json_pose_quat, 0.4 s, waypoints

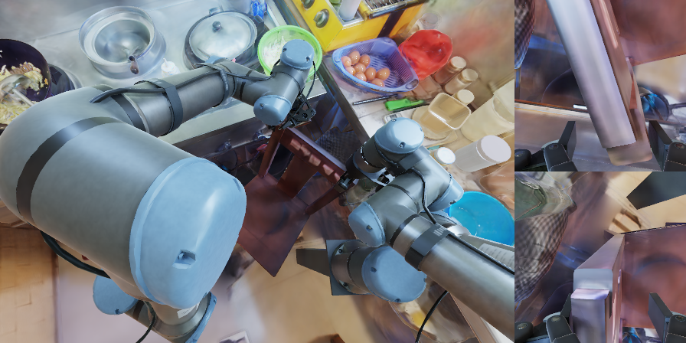R 270 -290 73, -1 -1 -100, -73 68 -1, 65. L 480 -96 73, 0 0 -100, -49 87 0, 65. Camera 68 12 765, 32 -2 -95, -3 -100 2
{"right": {"position": [0.270, -0.290, 0.073], "rotation": [0.005, 0.399, -0.917, 0.006], "gripper": 0.065}, "left": {"position": [0.480, -0.096, 0.073], "rotation": [0.002, -0.256, 0.967, 0.000], "gripper": 0.065}}

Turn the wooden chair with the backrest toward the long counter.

{"right": {"position": [0.256, -0.297, 0.075], "rotation": [0.014, 0.364, -0.931, 0.008], "gripper": 0.064}, "left": {"position": [0.480, -0.120, 0.074], "rotation": [0.002, -0.232, 0.973, -0.001], "gripper": 0.064}}
